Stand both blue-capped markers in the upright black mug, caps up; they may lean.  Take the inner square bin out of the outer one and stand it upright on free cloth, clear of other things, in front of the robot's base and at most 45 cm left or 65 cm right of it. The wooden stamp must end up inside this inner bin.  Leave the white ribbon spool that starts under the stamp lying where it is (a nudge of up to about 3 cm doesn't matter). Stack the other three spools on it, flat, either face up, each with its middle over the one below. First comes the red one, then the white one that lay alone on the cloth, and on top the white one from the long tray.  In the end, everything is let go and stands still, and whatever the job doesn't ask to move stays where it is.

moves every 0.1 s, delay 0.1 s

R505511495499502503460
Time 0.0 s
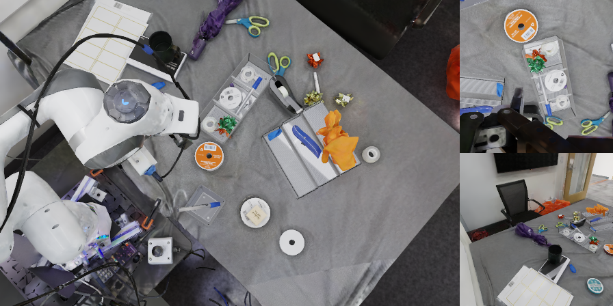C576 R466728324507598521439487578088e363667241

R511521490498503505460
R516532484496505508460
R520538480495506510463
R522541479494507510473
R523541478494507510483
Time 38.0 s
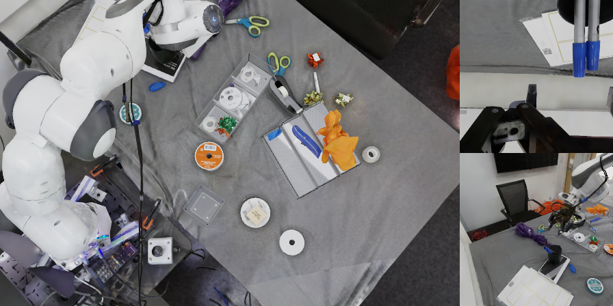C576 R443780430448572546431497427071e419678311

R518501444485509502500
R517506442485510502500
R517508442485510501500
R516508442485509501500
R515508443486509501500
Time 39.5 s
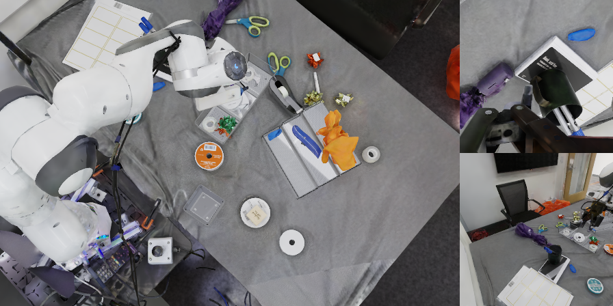C576 R468788383461586533410473465074e416668296

R517509448488512498500
R517509448489512498500
R518509449489512498500
R517509448489512498500
R518509448489513498500
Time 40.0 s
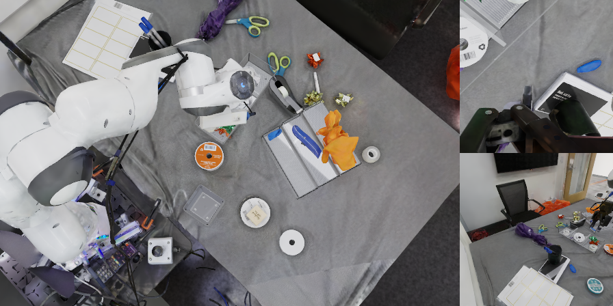C576 R477792367466590528406470482074e416667293

R517509449490513498500
R517509449490513497500
R517509450490512497500
R516509450490512497500
R516509450490513498500
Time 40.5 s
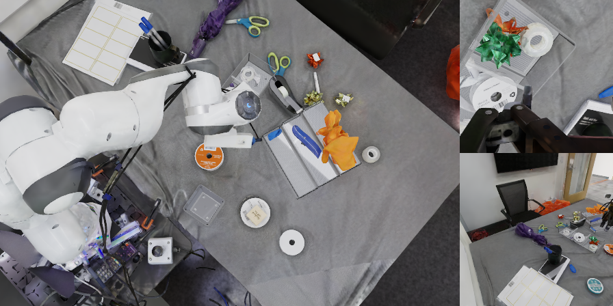C576 R486796351472593524404472499074e417667290

R516509450490513498500
R517509450491513497500
R517509451491513497500
R516510451491513497500
R516510451491513497500
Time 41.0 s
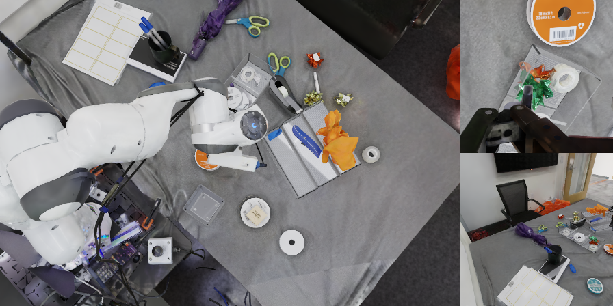C576 R494799335478596519405475517074e418666287

R517511451491513497500
R517511451491513497500
R518512452491513497500
R518514452491513497500
R519515452491513497500
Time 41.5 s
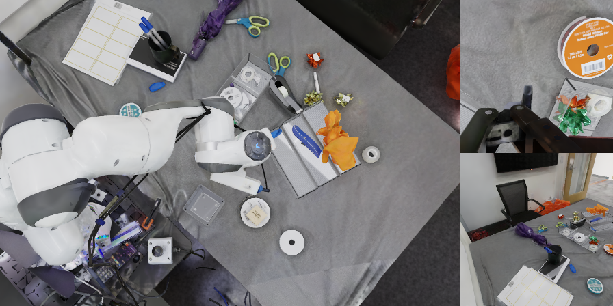C576 R502802319485598515408480534074e420667285

R519516452491513498500
R519516452492513498500
R520515452492513497500
R521515453492513497500
R522515453492514497500
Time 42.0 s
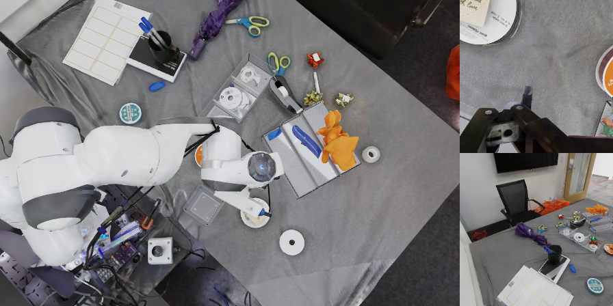C576 R510806304490599510414486549074e423668284

R522515454492514497500
R522514456492513497500
R517511466493509498500
R516510470494508498500
R515509473495507498500
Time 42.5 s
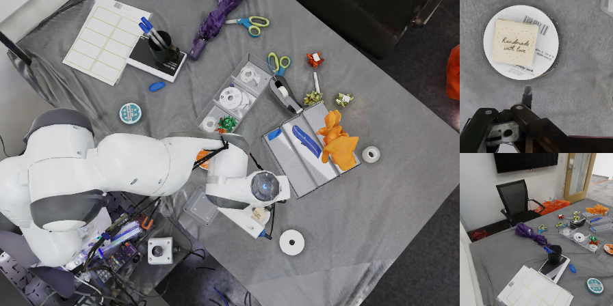C576 R516809290496600506422493562074e427670284

R514509474495507498500
R512509476495506499500
R509508481496505499500
R508507484496504500500
R507506485496504500500
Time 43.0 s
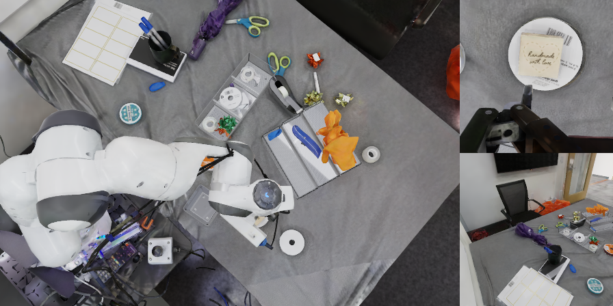C576 R520811283499600503426497567074e429671284

R508506485497504500500
R508506484497504499500
R507506483497504499500
R506506485497504500500
R504506489497503500500
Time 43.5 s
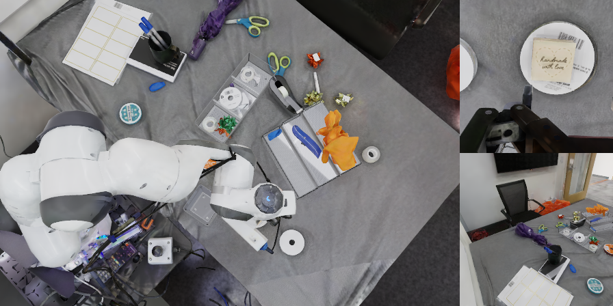C576 R522811280500600502428498570074e431672284

R504505492497502500500
R503505493498502500500
R502504494
R502504494
R502504494
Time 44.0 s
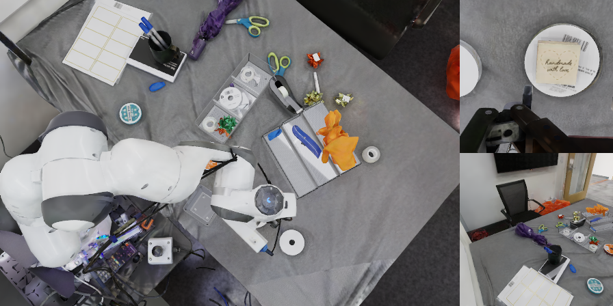C576 R523812279500600502430499571074e431673284

R502503496
R501502497
hold
hold
R500499502
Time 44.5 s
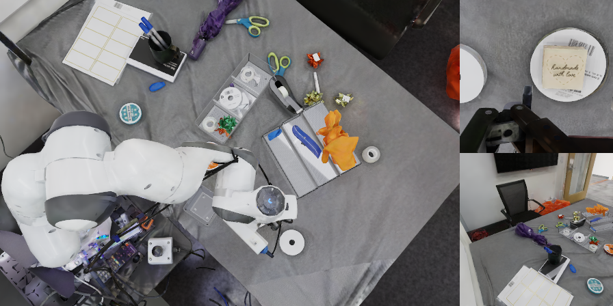C576 R523813277500600500430500572074e432673284

R499499502
hold
hold
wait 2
R501512499
R502526498
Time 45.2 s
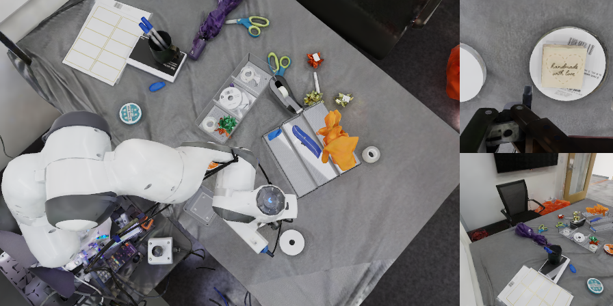C576 R523813278500600500430500572074e433674284

R501537497
R500545497
R498544498
R498539499
R500526500
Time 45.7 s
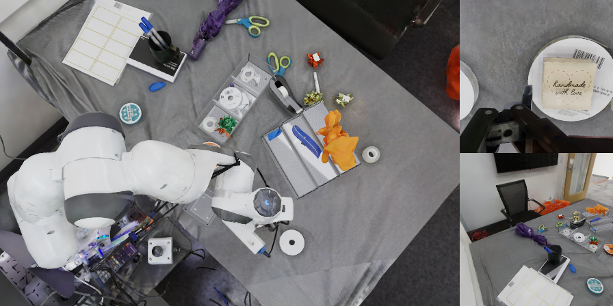C576 R522825276500600499431500572074e438678286

R502514501
R504505501
R504501502
R504500501
R502501501
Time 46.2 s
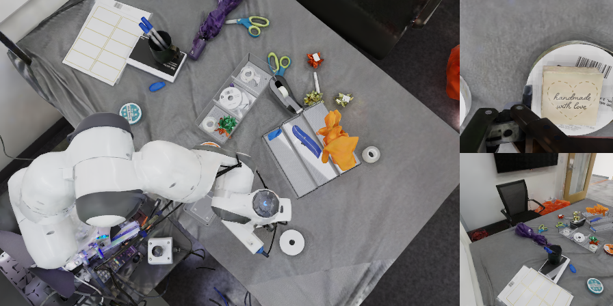C576 R522829276500600499431500572074e441681286

R500502500500499500460
R499503500500499501460
R499502500500499501460
R500502500500500500460
R500500500500500500460
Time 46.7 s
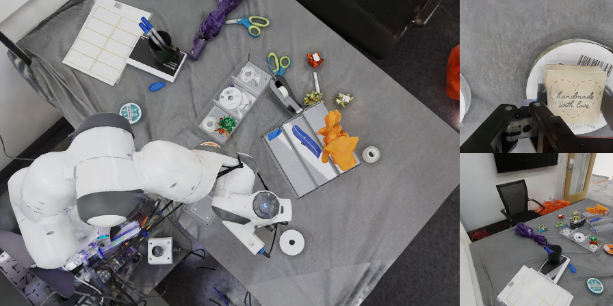C576 R522830277500600500430500571051e442682287

R500500500500500500460
R500501500499500500460
hold
R495490500
R490479499
R491467500
R490456500
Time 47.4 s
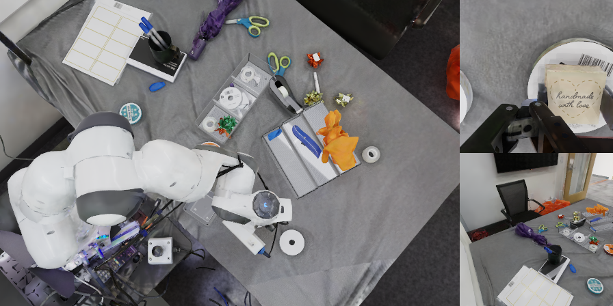C576 R523829276501600500430501571050e441681287

R492454501
R493456501
R491468500501502502490
R489480500500502503490
R488488499499502503490
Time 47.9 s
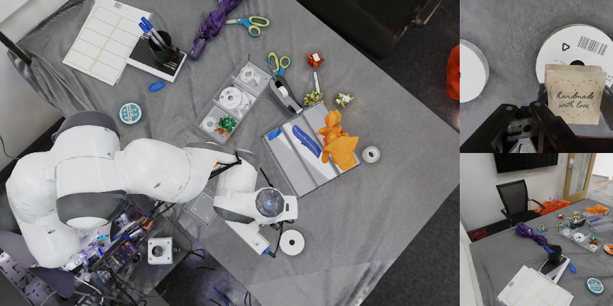C576 R525817277502600501429501570050e436676285

R487493499499501503490
R488493499499501502490
R488493499
R490493499
R492493500
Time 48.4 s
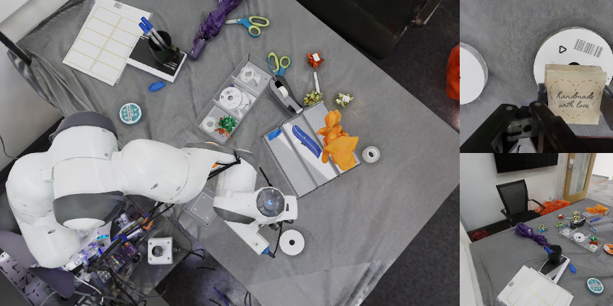C576 R524816277501600500429501571050e435675285

R494494500
R497497500
hold
hold
R501502500
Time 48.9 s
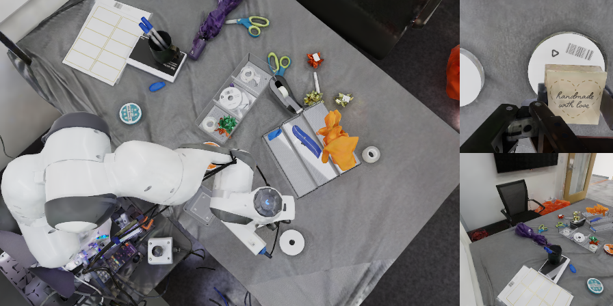C576 R522814277500600500430500571050e432673284

R502502500
R502502500
R502502499
R502502499
R502502499
R502502499
R502502499
R502502499
R502502499
R502501499
R503501500
R503500500
R503500500
R503500500
R497489500500498500490
R491477501500497500490
R480470503500495500490
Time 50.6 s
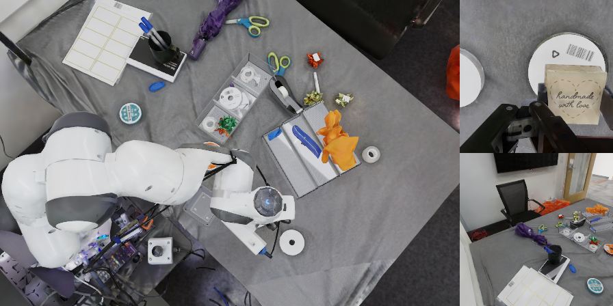C576 R522814276500600499429501571050e432673284

R469464507501494501490
R455467511502494501490
R445471512503494502490
R439477512503494502490
R437481512503494502490
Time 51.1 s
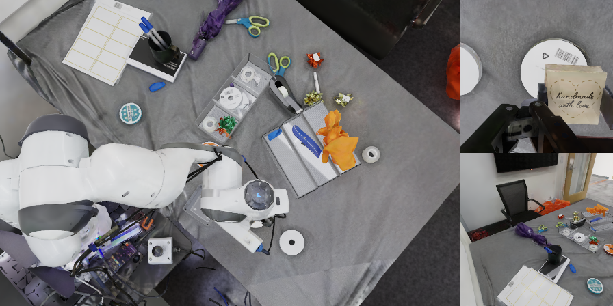C576 R516806277501600497423503564050e423667280

R437484512503495501490
R437485512503495500490
R439487512504495500490
R441489513504495499490
R444493513504495499490
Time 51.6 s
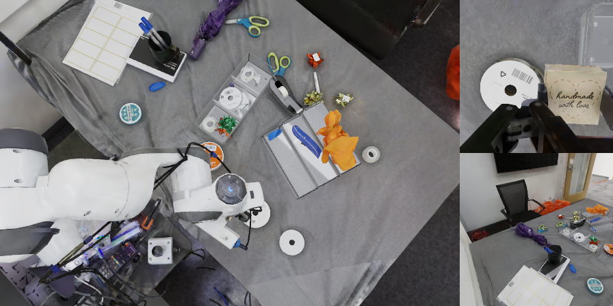C576 R497802279498600497419501558050e409661271

R447497513504495498490
R457506513503496498490
R467513512503497498490
R478521510503498498490
R487526508
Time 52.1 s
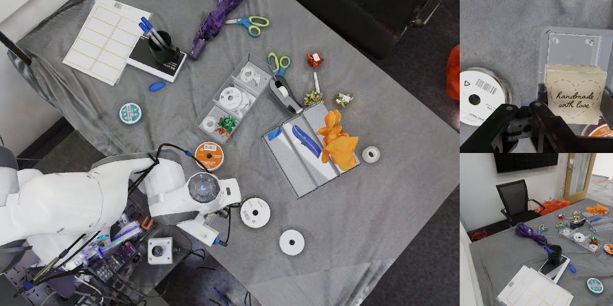C576 R484804281499600498416500554050e401659265

R491531506
R494534504
R495527502
R496525500
R497521501
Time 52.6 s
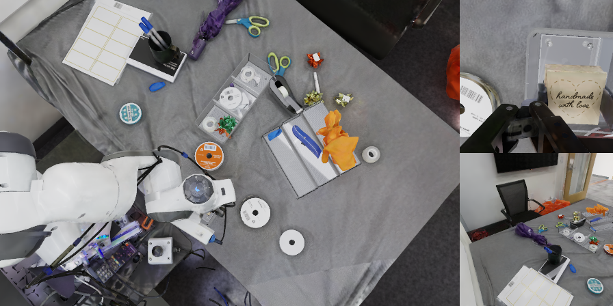C576 R481813283500600499416500554050e407660271

R498519501
R498516502
R498514502
R498512503
R498511502
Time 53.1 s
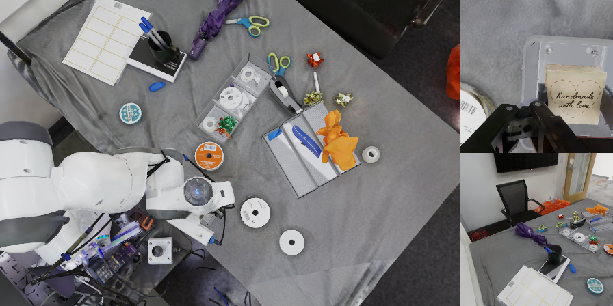C576 R481819283500600499416500554050e413662276

R498511502
R497511501
R498509500
R499506499
R500504499
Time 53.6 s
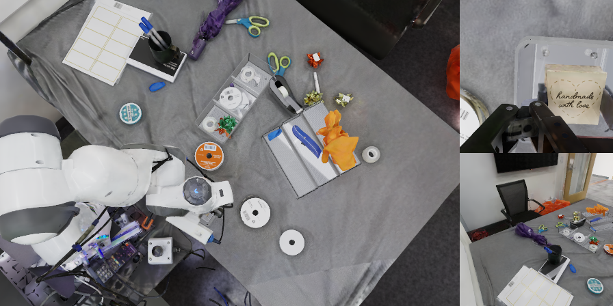C576 R480822283500600499415500553050e416664279

hold
hold
hold
hold
hold
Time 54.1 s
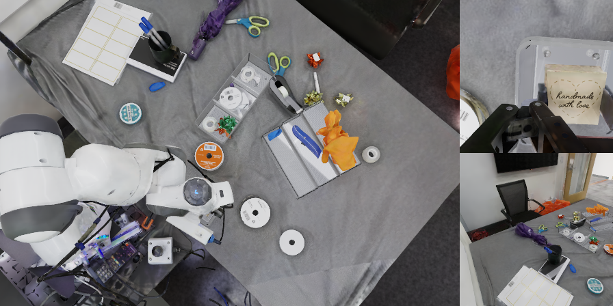C576 R480823283500600500415500553050e417664279

hold
hold
hold
R498499500500500500514
R498499500500500500509
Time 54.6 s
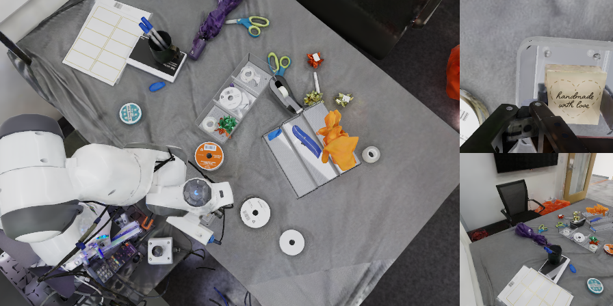C576 R480823283500600500415500553050e417664279

R498499500500500500509
hold
R494487499
R489476499
R490465500500501500471
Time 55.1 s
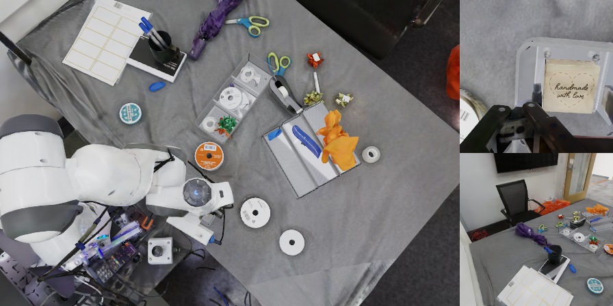C576 R480823282500600499415501552059e416664278

R491457504501502500471
R490458509500502498475
R488462512499502496484
R479472514498503495495
R474480513497503496500
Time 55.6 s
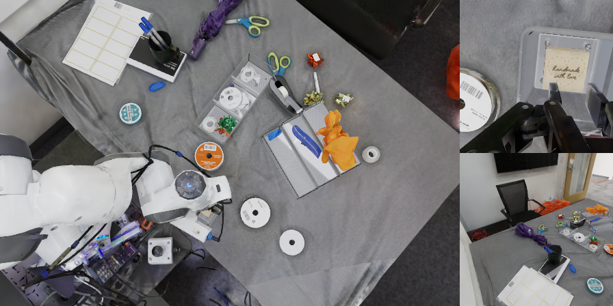C576 R480811284505600497414506551030e404660268

R473486511497503496500
R476489508497502497500
R481491504497502498500
R484492502497502498500
R487493501497502498500
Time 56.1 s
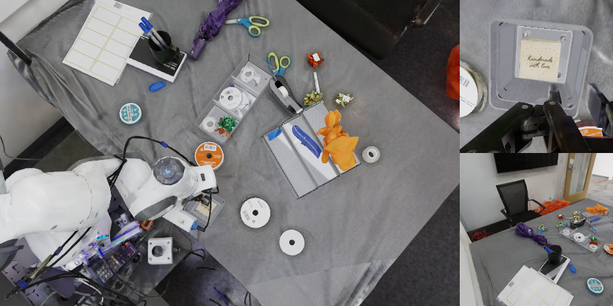C576 R473808289510599495415511551031e396658264

R487494501497502498500
R488494500497502498500
R488494500497503498500
R491494499497503498500
R493495497498502499500
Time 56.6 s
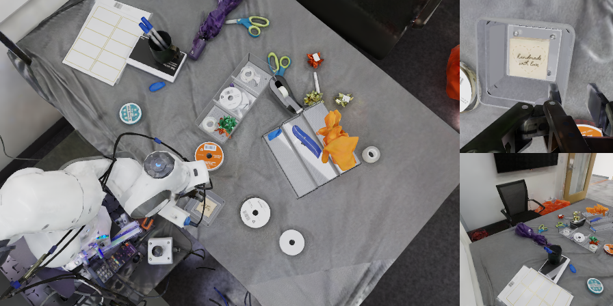C576 R470807292513599494415514551031e392658263

R496495495
R497496494
R497496494
R497496494
R497497495
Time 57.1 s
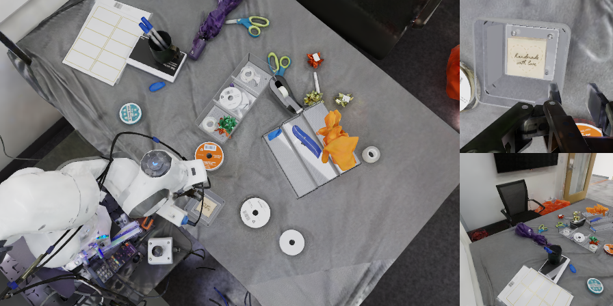C576 R469807292513599493416515552031e391658262

R498497497
R499498498
hold
hold
hold
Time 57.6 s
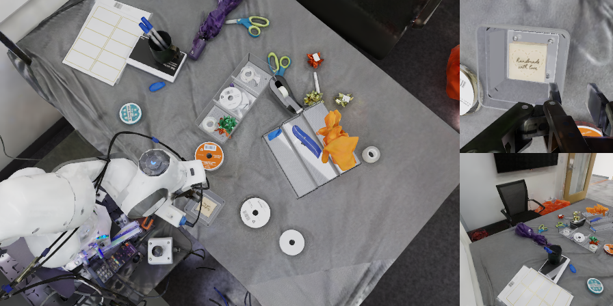C576 R468806291513599492416515552031e389658261

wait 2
R503510499500501500500
R506519498500502500500
R507525497
R508530499
R508530500
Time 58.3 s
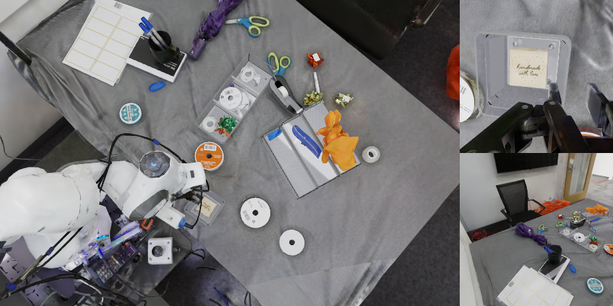C576 R468809289513599491417516554031e392658263

R508528501
R509521503
R509514505
R509509506
R509506507
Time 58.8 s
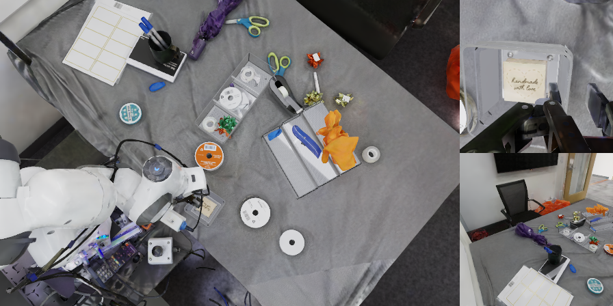C576 R468815287512599490417515554031e401659268

R509504506
R508504506
R507504505501500499470
R504504503500500500470
R502503502500500500473
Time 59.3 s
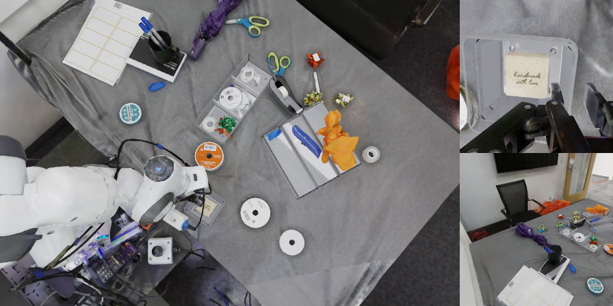C576 R470816289513599491417516554022e403660269

R501502500500500500483
R500500500500500500493
hold
R495491499
R491482498
R491473498
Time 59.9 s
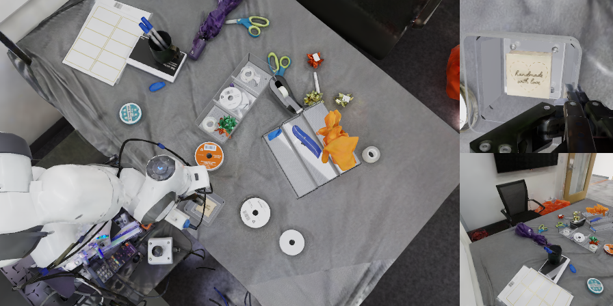C576 R470817289513599491417516554003e404660269

R489464497
R489455499
R488450500
R491452502
R493457504
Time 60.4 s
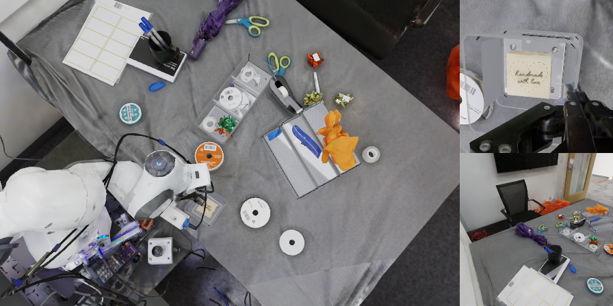C576 R472806288514598489418518555003e393658264

R491470504502498502498
R489482504502498503498
R489491503502498503498
R488495502502498503498
R488497502502498504498
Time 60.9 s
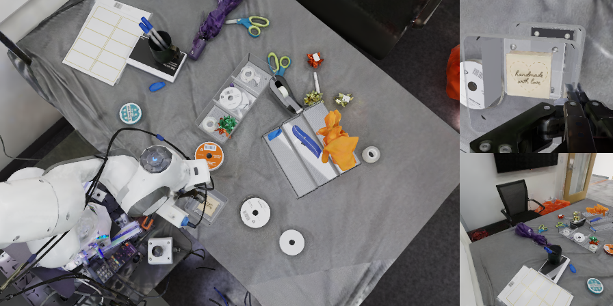C576 R473798289516598490419519555003e382659258

R488497502502498504498
R490496502502498503498
R493496502
R495497501
R498499500
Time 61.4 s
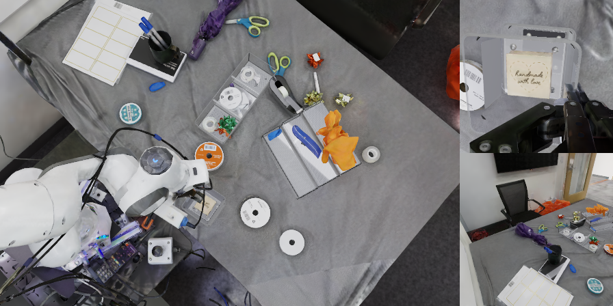C576 R470797289513599491417515554003e381659255

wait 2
R501501499
R502501500
R502501500
R502501500
R502501500
R502501500
R502501500
R502501500
R502501500
R502501500
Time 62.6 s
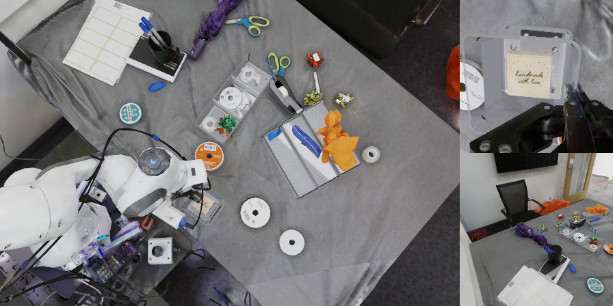C576 R470797289513599492417515554003e379659254

R502500500
R502500500
R502499500
hold
hold
